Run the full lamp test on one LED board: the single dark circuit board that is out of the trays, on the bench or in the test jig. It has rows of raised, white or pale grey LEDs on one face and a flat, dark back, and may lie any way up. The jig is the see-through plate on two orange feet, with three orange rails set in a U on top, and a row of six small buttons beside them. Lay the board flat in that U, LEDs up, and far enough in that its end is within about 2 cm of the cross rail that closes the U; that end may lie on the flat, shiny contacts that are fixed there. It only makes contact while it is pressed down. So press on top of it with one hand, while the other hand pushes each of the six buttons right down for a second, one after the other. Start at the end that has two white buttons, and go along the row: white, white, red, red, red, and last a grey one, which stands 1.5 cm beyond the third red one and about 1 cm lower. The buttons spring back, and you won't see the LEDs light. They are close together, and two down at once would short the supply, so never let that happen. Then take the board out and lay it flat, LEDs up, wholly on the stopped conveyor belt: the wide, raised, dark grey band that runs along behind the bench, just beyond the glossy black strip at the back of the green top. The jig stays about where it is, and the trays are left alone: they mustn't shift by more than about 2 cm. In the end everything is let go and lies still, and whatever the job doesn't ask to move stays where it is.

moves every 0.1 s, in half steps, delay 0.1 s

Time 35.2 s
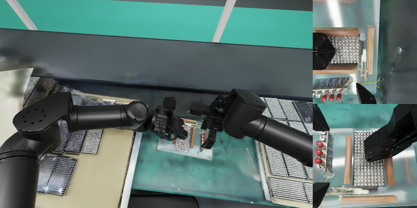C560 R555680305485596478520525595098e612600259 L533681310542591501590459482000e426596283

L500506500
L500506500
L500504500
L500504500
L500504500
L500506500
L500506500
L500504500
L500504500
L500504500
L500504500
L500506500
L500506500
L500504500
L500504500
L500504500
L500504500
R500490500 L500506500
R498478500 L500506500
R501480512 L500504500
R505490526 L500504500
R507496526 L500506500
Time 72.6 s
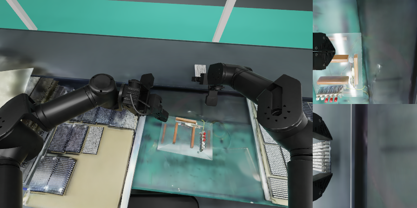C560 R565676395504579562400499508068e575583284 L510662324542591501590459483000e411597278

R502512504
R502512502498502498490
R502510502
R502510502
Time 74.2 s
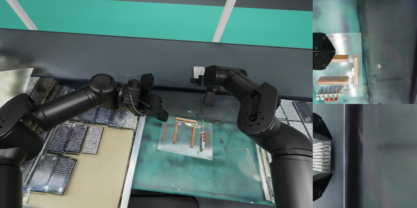C560 R565682396505579561400500509068e568591284 L510662324542591501590459483000e411597278

R500506500
R500506500
R498504500
hold
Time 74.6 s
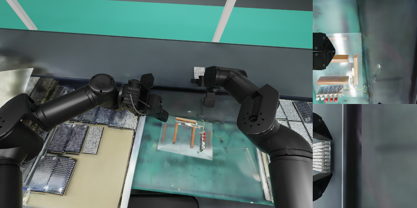C560 R565683396505579561400499509068e568593284 L510662324542591501590459483000e411597278

hold
hold
hold
R500502498500502500518
R500502498500502500518
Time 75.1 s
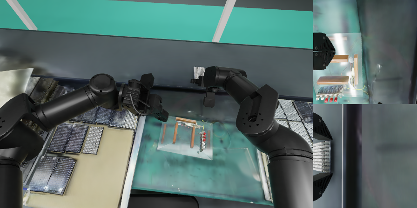C560 R565683396505579561400499509068e568593284 L510662324542591501590459483000e411597278

R502500500500500502515
R504496502502500502506
R506498502
Re498500500
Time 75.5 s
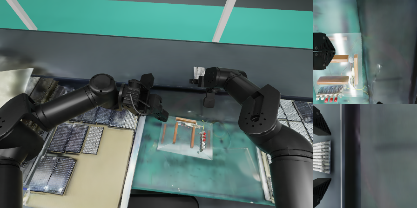C560 R565683396505579561400499509084e569593284 L510662324542591501590459483000e411597278

hold
hold
R500488496
R499478488
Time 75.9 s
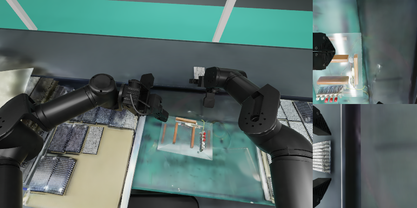C560 R565683396505579561400499509084e570592284 L510662324542591501590459483000e411597278

R499470488
R495470488
R497472488
R497472488
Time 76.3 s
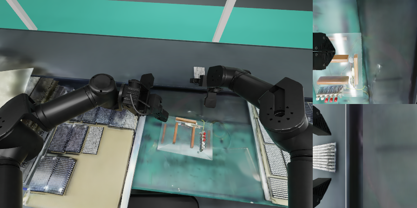C560 R565678393505579561400499509084e577584283 L510662324542591501590459483000e411597278

R497470488
R497476490
R498488496
hold
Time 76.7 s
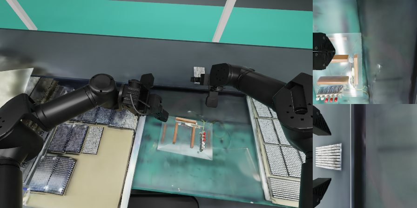C560 R565673391505579561400499509084e582580282 L510662324542591501590459483000e411597278

hold
hold
hold
hold
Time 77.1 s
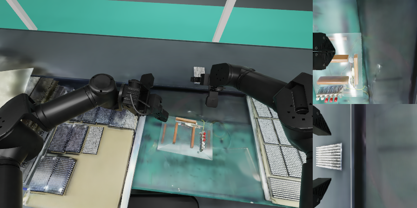C560 R565673391505579561400499509084e582579282 L510662324542591501590459483000e411597278

hold
hold
hold
hold
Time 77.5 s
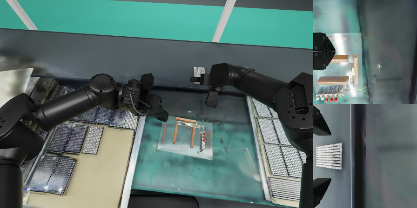C560 R564673391504579561400498509084e582579282 L510662324542591501590459483000e411597278

hold
hold
hold
hold
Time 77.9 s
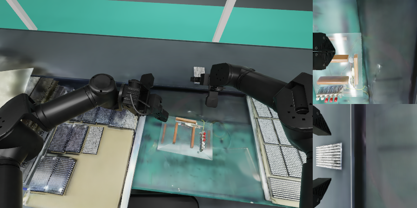C560 R564673391504579561400498509084e582579282 L510662324542591501590459483000e411597278

done
